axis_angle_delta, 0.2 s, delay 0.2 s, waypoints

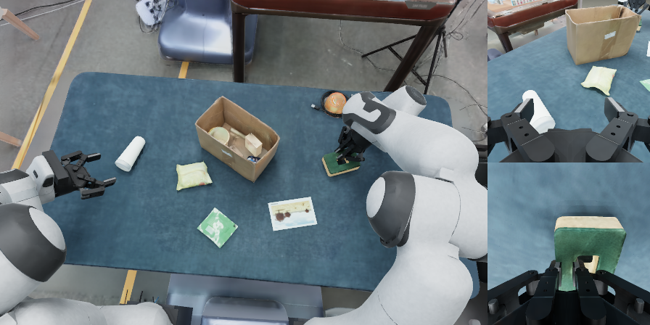R 584 -296 46, -11 35 -93, -93 -36 -3, 12. L 409 410 171, 57 -62 -53, -74 -68 0, 85. Camera 66 -10 1087, 40 3 -92, 10 -100 1

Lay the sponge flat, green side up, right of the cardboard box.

right position: 0.2 0.0 -0.8; rotation: 0.42 -0.68 -0.60 0.5; gripper: 0.0
left position: 0.1 0.0 0.0; rotation: -0.27 0.16 0.95 0.7; gripper: 8.5
